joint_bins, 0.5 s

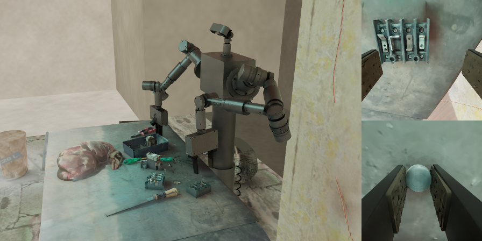R joints 125 -84 -114 -109 44 116 50, 280 -206 23, 0 0 -100, 18 -98 0, 21. L joints 65 38 -51 -132 -66 90 0, 270 440 107, -3 11 -99, -95 -31 0, 77. Camera 849 1741 846, -32 -88 -34, -94 34 0

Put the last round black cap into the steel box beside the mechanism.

135 124 137 124 131 143 138 54 128 128 128 128 128 128 128 254
